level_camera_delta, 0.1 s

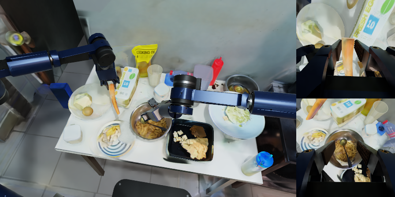R 13 715 428, -24 84 50, 81 -11 57, 50. L -188 762 600, -2 99 15, 98 -1 17, 29. Camera 931, 0 82 57, 100 0 0

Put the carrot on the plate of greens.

R500500500500500500501 L545504480500491496490
